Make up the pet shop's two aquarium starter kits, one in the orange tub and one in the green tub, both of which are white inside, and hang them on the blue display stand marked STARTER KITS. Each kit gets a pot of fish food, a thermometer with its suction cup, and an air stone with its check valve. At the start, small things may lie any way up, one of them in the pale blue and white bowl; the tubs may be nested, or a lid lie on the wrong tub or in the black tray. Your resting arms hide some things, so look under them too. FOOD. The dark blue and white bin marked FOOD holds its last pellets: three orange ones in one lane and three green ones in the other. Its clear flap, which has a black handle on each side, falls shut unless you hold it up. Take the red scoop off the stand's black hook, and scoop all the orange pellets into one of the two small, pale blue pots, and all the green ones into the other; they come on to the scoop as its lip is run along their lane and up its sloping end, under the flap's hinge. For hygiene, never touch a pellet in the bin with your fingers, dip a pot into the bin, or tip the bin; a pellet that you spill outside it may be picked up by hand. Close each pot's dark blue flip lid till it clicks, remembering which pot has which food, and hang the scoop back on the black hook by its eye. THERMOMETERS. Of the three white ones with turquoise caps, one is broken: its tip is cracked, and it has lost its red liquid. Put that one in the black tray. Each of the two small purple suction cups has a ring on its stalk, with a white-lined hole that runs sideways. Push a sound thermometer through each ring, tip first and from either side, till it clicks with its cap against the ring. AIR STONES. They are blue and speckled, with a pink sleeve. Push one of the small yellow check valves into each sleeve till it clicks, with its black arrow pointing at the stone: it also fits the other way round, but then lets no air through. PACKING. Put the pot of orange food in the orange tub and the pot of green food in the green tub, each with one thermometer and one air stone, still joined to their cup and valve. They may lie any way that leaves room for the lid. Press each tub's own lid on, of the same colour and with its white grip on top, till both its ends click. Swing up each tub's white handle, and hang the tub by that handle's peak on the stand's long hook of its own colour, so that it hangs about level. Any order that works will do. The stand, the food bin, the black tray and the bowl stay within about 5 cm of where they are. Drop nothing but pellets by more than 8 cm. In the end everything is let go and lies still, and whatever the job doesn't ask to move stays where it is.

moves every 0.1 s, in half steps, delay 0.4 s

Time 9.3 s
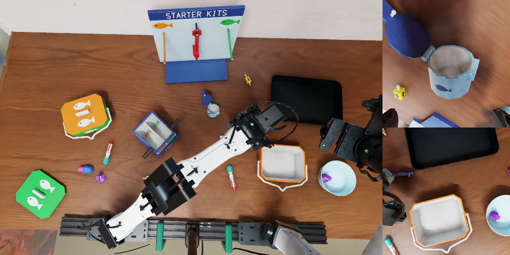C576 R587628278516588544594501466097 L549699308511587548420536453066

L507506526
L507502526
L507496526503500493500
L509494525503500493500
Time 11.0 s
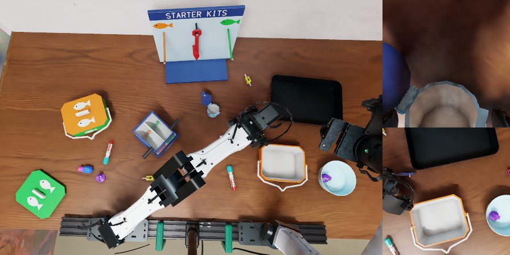C576 R587628278516588544594501466097 L550712313510587548418534454066

L503496498
L502496499
L502496499
hold
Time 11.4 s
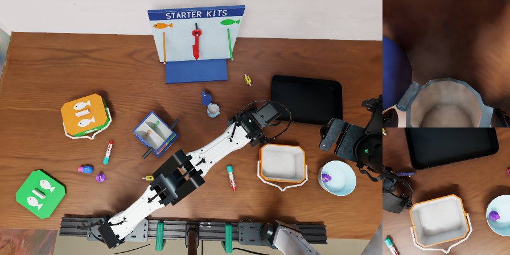C576 R587628278516588544594501466097 L550712313511587547418535454066

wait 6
L500498500500500500460
L500498500500500500460
L500498500500500500460
L500498500500500500460
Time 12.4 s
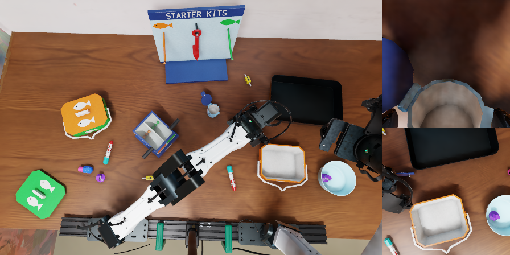C576 R587628278516588544594501466097 L551712313511588547418535454066

L500498500500500500460
L498478489
L493460478
L494442473498496494490
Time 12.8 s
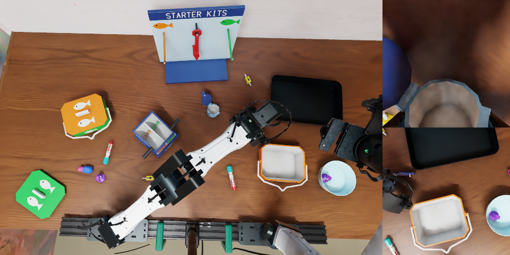C576 R587628278516588544594501466097 L551712313511588547418535454049

L492428472498492489490
L500432481495486477490
L506446487491480468490
L509468492485474462490
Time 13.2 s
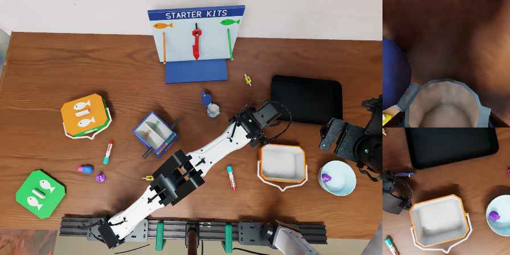C576 R587628278516588544594501466097 L550712313510588546418534454049

L510480494481470460490
L506482501479466456490
L503476508480464454490
L503472508479464452490
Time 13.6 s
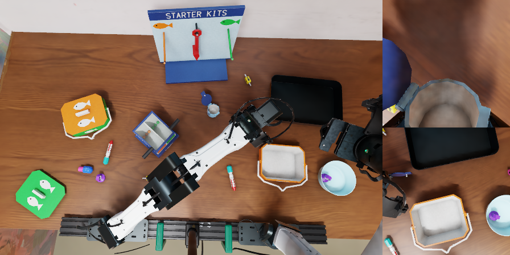C576 R587628278516588544594501466097 L550705311515588545424540449049

L505470504479466452490
L506470501479466452490
L506472501477466453490
L506472501477466453490
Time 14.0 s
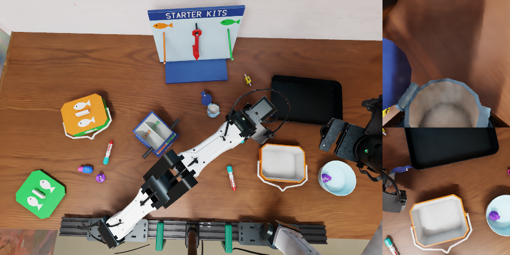C576 R587628278516588544594501466097 L552706312526587541441548435049

L504472502477466453490
L504472502476466456490
L503472501476468456490
L504470502476468456490
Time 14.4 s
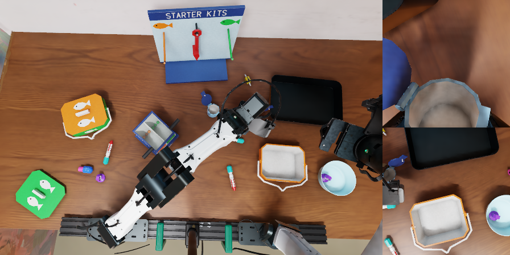C576 R587628278516588544594501466097 L554706315539583539464553423049

L502470503476468456490
L500470504475466454490
L500470504475466454490
L500472504475466454490
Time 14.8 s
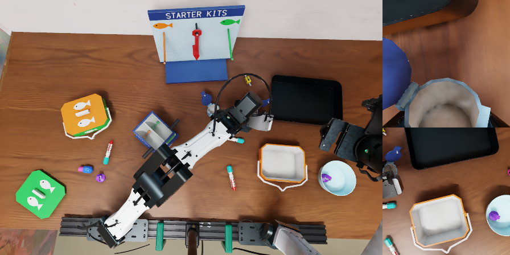C576 R587628278516588544594501466097 L556706317550577539488551415049

L500472504475466454490
L499472506474468455490
L497476507474468455490
L497478507474466455490
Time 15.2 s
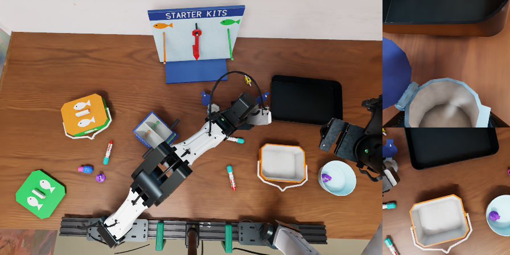C576 R587628278516588544594501466097 L557706319560569542513543411049

L494486506472466456490
L494494506471468459490
L493500507473470462490
L491518504476472470490
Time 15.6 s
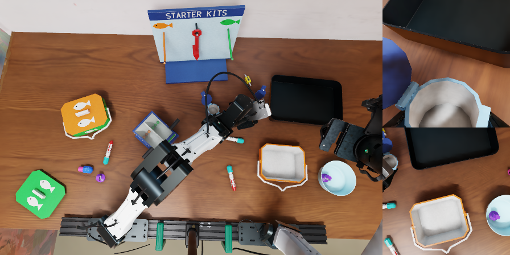C576 R587628278516588544594501466097 L559703321567557546535530411049

L487538501477476479490
L485550498481482489490
L482558495483488496490
L484556494488490500490
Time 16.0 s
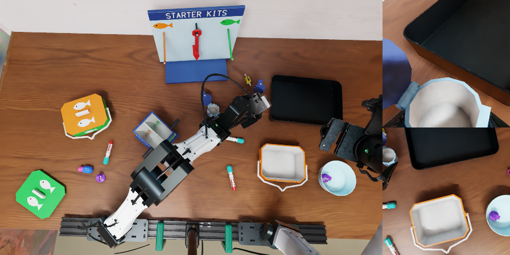C576 R587628278516588544594501466097 L561699323573546551550514415049

L486552493491492501490
L486554493492494503490
L486550493493494504490
L485546491493494504490
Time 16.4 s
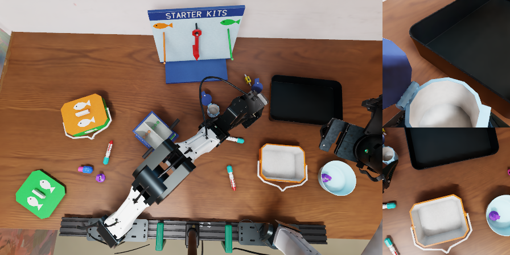C576 R587628278516588544594501466097 L561700324574542553558503418049

L486538493493494504490
L486534493493494504490
L486534493495496503490
L487534491496496505490
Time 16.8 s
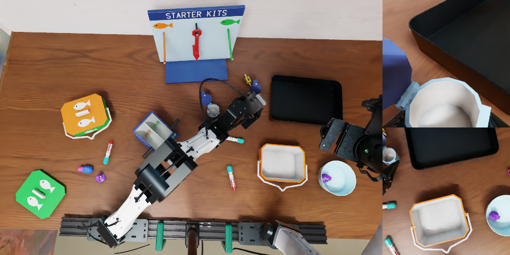C576 R587628278516588544594501466097 L561702324574542553558501419049

L488528493496496505490
L493518497
L497508499
hold
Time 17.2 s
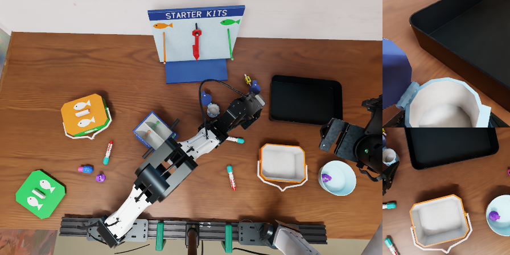C576 R587628278516588544594501466097 L561703324573542554559501419049

hold
hold
hold
hold
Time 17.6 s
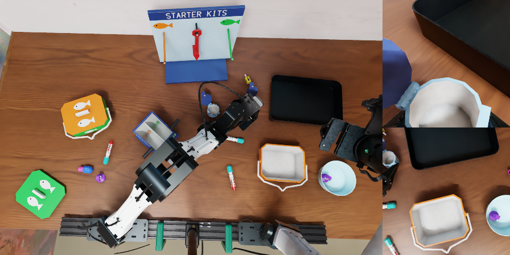C576 R587628278516588544594501466097 L559706324571544555561501420049

L499508498
L499512498
L500516500
L501516502
L501512502
L503510501
L503510501
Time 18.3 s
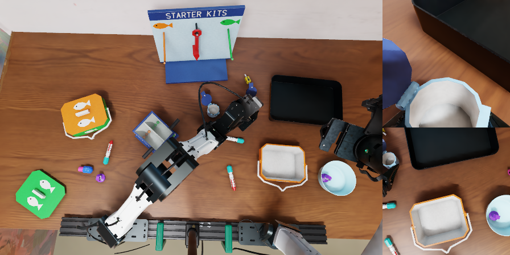C576 R587628278516588544594501466097 L559708324571545554561500421049

L503504501
hold
hold
hold
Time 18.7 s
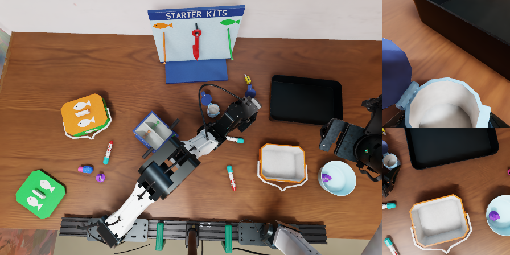C576 R587628278516588544594501466097 L559711324571545554561500421049

hold
L501502502500500500518
L500502500500500500518
L500502500500500500515
L503496501
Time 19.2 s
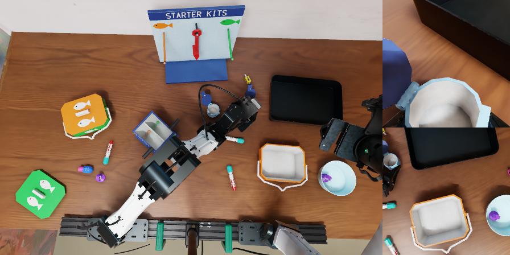C576 R587628278516588544594501466097 L559712324571544555561501421049

L503492501
L501492502
R473506510506496501500 L488478493
R445512521512492500500 L475464480
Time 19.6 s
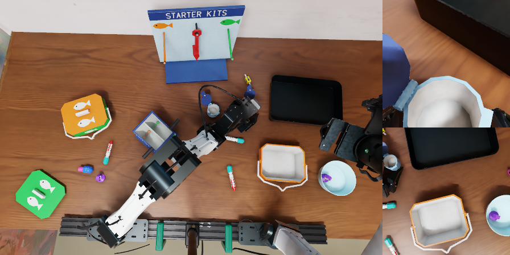C576 R587628278516588544594501466097 L559713324571545554561500421065

R425520527516490499460 L469452474
R422522526515494497460 L469436474
R428524525515498497460 L474424478504502495500
R451522517508502497476 L484422486507502493500
R457524518508502497488 L481416489507500493500
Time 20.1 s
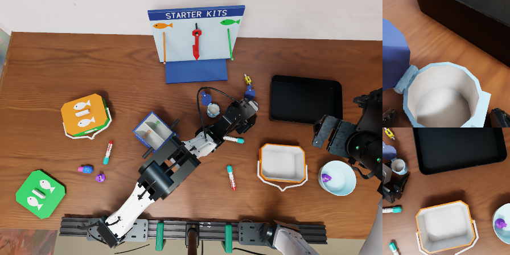C576 R584629281514587547595502469097 L557714322571546554561500421065

R452522529512500497500 L476418485508500495500
R442528532514498496500 L469418482507500496500
R441530533511498495500 L465422482507498500500
R443532534511500495500 L459432481508496505500
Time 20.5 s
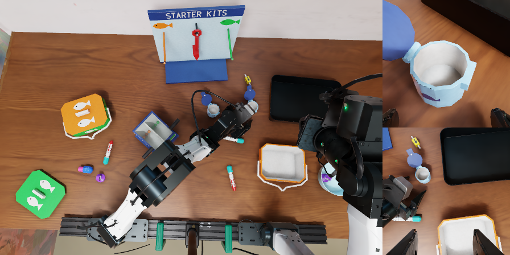C576 R569632288510582557597504476036 L551711317570548553561499421065

R447530539511500495500 L456440483507494507500
R449540542510500494500 L445446478509492513470
R449546547507500493500 L438448473509490518470
R446550546507498493500 L433446469511490521486
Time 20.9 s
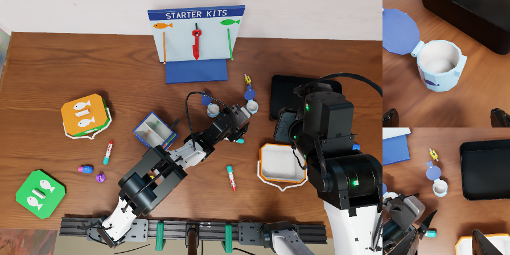C576 R558635295508576564598505482035 L546705312569549553561500421065

R462540534503500493500 L449448480512492516500
R466540532503500493500 L445450478512492519500
R462538536506500494500 L437456469510492522500
R453544542506498494500 L429454460509490525500
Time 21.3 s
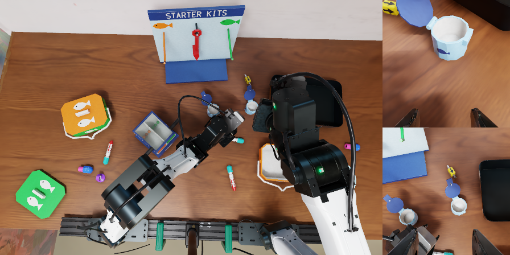C576 R548639304506570571599506486035 L537703307561557555565504424036

R465544530503498493500 L451450472512494516500
R464544533503498493500 L452454474512494516500
R458542541505498492500 L443464467509492521500
R449548550505496492500 L434464459508492523500
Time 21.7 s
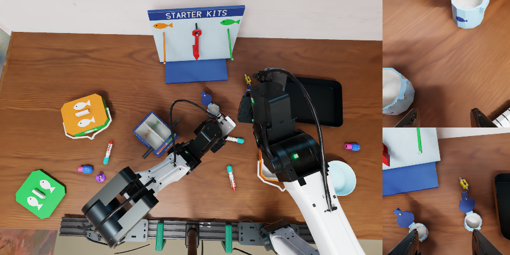C576 R540642311504566575599506489035 L526701302550564558568513427036

R462546536502496492500 L452458474512494516500
R463538535505496492500 L448458474511492517500
R461532539507496493500 L438466466508492523500
R453542545506494491500 L426466459507490526500
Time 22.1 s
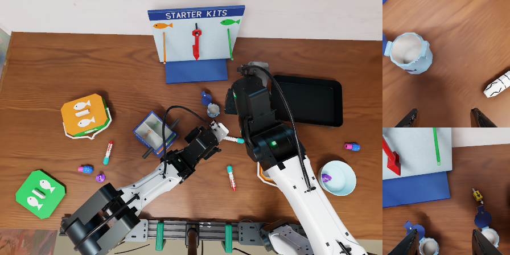C576 R534646318503562578599506491035 L518698297541569560569520430036

R464538533503496491500 L447462472511492517500
R462530536506496491500 L445464473511492517500
R455522548509494492500 L435468466509490521500
R447526555511494491500 L426468459508488523500
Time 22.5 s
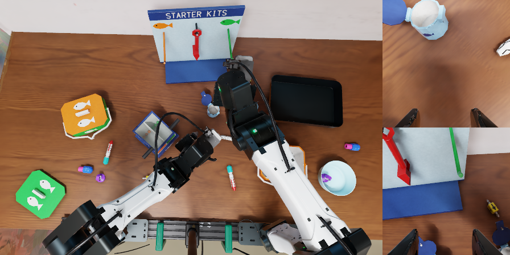C576 R526652327501558581600507494035 L507696290527574561568530434036

R445528559511494491500 L426464462510488522500
R446526561512494492500 L424466463510486522500
R446522563513494494500 L421468463510484522500
R458516546508494495500 L441472474510486515500
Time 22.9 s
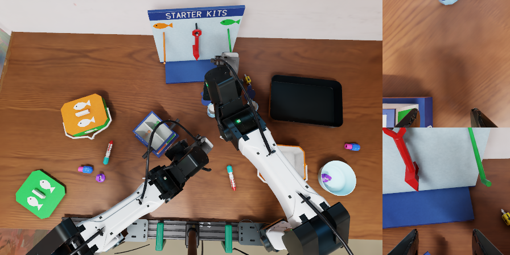C576 R521657333500556583600505496035 L498694285517576562567538436036

R463516538507494493500 L441470474511486514500
R463508535508496495500 L437474469509486518500
R462508536508496495500 L437474469509488518500
R467510526506496494500 L451474479509488511500
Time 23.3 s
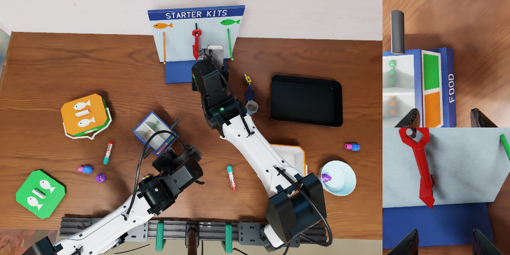C576 R512664345498552586600504500035 L485691277500578563562550439036

R476506515504496495500 L458476482510490508500
R484496508505498497500 L463480483509492506500
R486492504505498497500 L467482486509492506500
R488492503 L472484490508494505500
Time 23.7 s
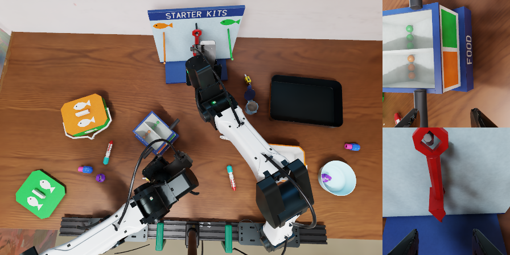C576 R508667351497550587600503502035 L476689271487577563558557442036

R487496501 L476486492508494505500
R487494501 L477486491507496503500
R489498502 L479488490507496503500
R494500502 L479486490507496503500
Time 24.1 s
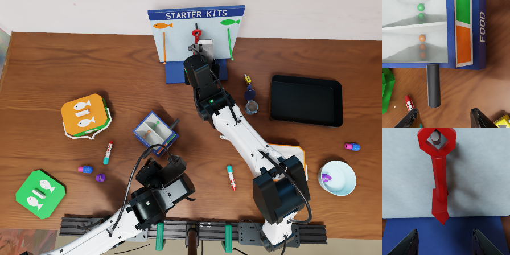C576 R507668352496549587600502503035 L470687269480575563557561445036

L480488491507496503500
L485488495507496500500
L489490498507498500500
L492490498506498498500
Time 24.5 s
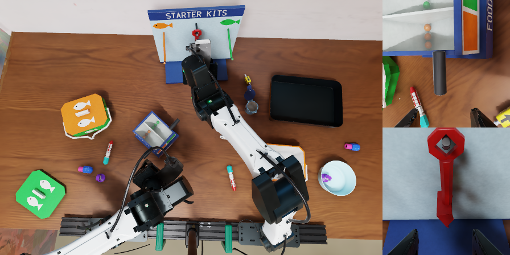C576 R505667352496548588600502504035 L468687267477574563556563446036

L492492498
L492490498
L492492498
L496492500
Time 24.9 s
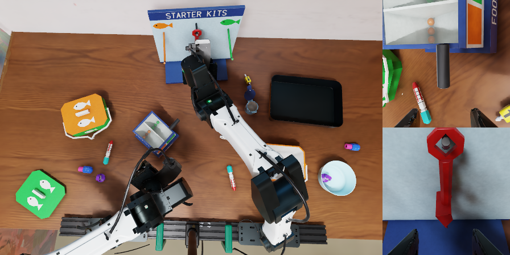C576 R506667352497548588600501504035 L467686266475574563556564447036

L497496499
hold
hold
hold
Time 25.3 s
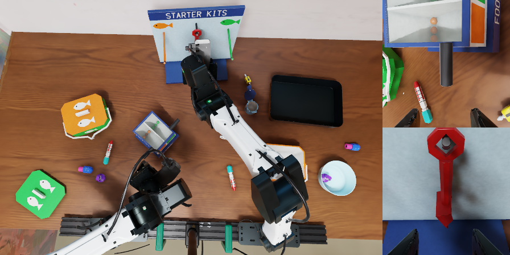C576 R505667352497548588600501504035 L466685266475573564556564448036

hold
R499502520 L497514514
R498506542497500502500 L495528525
R499512558 L490538537
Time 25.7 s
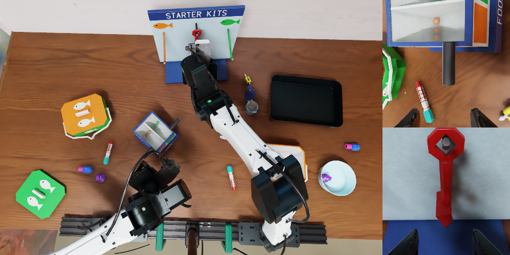C576 R505667352497548588600501504035 L466685266475572565557565449036

R501518557493500500500 L485542536495504508500
R510516546493500500500 L486538526493506512500
R513514539 L489536519490508511500
R512510533 L492532517491506508500
R511512531 L494530516490506506500
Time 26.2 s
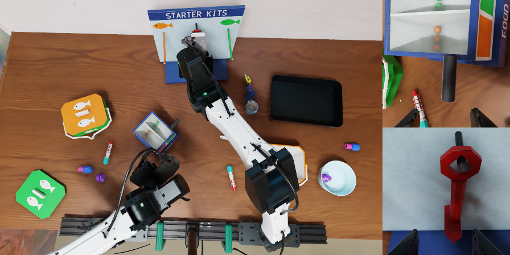C576 R502667358496548588600501504035 L466688271477570567560564453036

R511516524 L493528512491506504500
R511516521 L495524510491506504500
R513514520 L497524509491506504500
R513512520 L499524510492504503500
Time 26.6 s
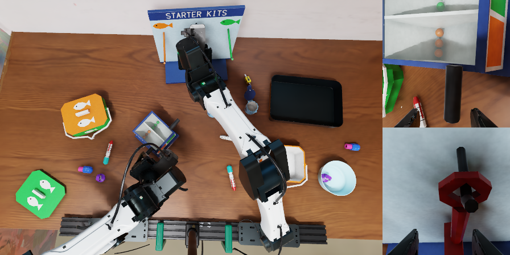C576 R502668365497548588600501503035 L464692275475569568558566453036

R515514519 L498524508492504503500
R514514517 L497522507492504503500
R514514510 L499518506491504501500
R513512506 L499514503491504501500
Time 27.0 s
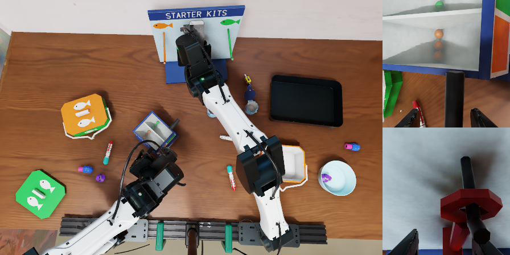C576 R502669368497548587600501503035 L463694276475570567557567452036

R512512504 L501512502493504500500
R512512504 L503512501493504500500
R514512503 L503512501493504500500
R514512503 L504510502494502499500
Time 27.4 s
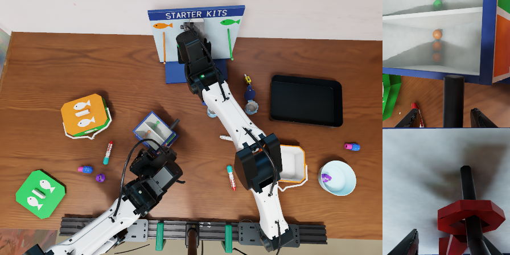C576 R502669370497548588600501503035 L462696277475570567557567452036

R511510502 L503510501
R508508502 L503506501
R500504500
R499502498
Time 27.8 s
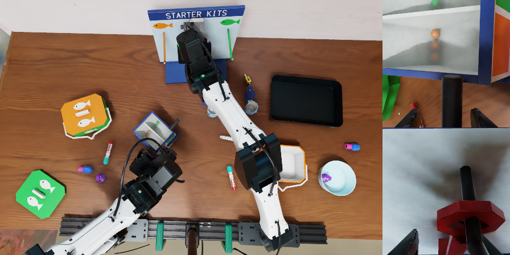C576 R502669371496548587600502503035 L462696277475570567556566451036

hold
R500500500500500500465 L498498501500500500473
R500500500500500500465 L498498501500500500473
R499500498500500500488 L501498502500500500488
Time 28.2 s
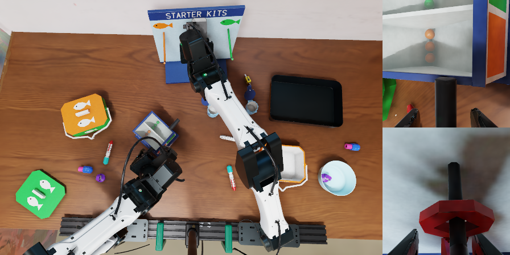C576 R504670371496550587600501504035 L462697277476572565556565449036

R493504497498498501488 L503500501500500500495
R496502498500498500489 L502500499500500500495
R496502498500500500489 L502500499500500500495
R498498497 L497500502500504500504
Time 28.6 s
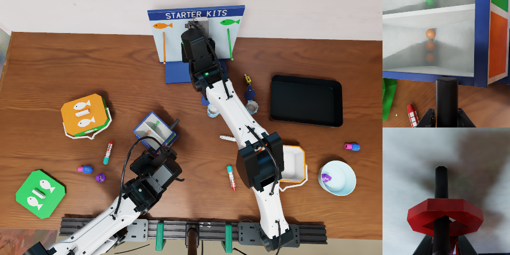C576 R505670372497550587600501503013 L462697278475572565556565449014

R498492497 L491500504501508502500
R500488493 L484500505499514503500
R498482489 L478500507500516504500
R500478481 L475498506499518506500
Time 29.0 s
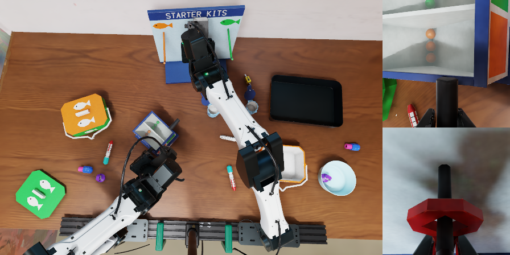C576 R505670371496550586600502503013 L462697278475572565556565449014

R499474472 L471498507498520508500
R501468461 L470498505499518510500
R501462454 L470498505500518512500
R503460448 L470498505500516512500
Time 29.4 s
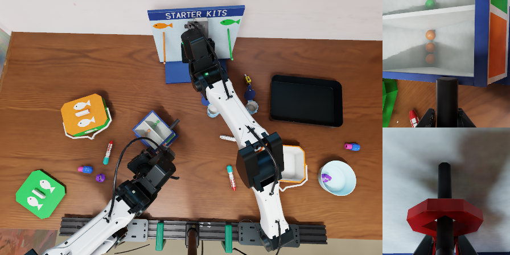C576 R505671371496550586600501503013 L461697279481572567554565446014

R502462447 L472498504501514513500
R501470450 L475498502501512513500
R501472457 L481498500500508512500
R503462465505504504490 L486498500502506511500
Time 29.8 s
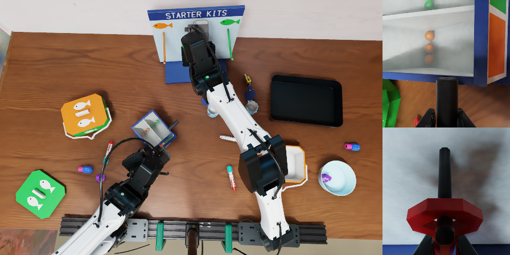C576 R505670368496551586600501504013 L458697280487572568550564441014

R508446469509506506490 L487498499501506509500
R509436473512506507490 L489498498501506509500
R507438474512506507490 L492498498501504509500
R506446480510506505490 L499500498502506506500
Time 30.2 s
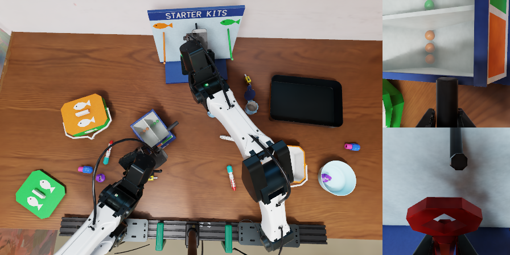C576 R504672361496554584600499506013 L457697281490572569547564439014

R505452485510506505490 L505500497499508503500
R504452488510506505490 L508500497499508503500
R505452490510506505490 L508500497498508501500
R505450490510506505490 L508500497498506501500
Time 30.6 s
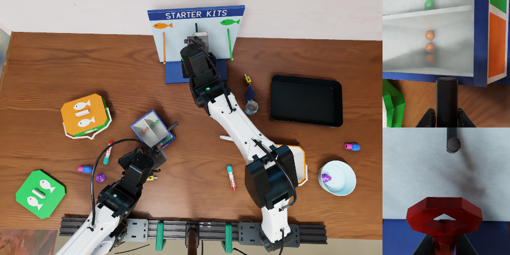C576 R505671358495554584600499506013 L456697281491572569546565439014

R505450490510506505490 L508500497498506501500
R505456492508504505490 L508500497498506501500
R504470495505502504490 L508500497498506501500
R503492498 L506500498498506501500
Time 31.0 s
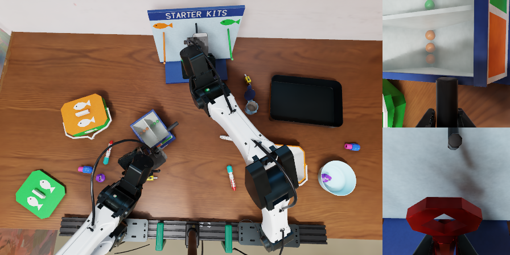C576 R505671357496554584600499506013 L456697281491572569545565439014

R502506499 L505500497
R500510500 L503500498
R500506500
R500504500
